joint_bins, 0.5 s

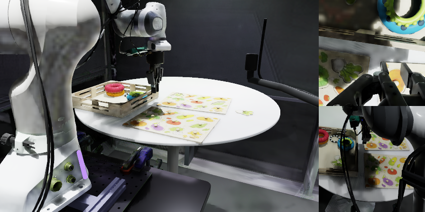R joints 19 36 -16 -105 13 134 84, 629 43 70, -5 0 -100, 100 6 -5, 26. Camera -346 -408 371, 86 38 -33, 40 -92 0

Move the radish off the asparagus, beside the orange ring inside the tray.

135 115 138 111 120 133 102 75
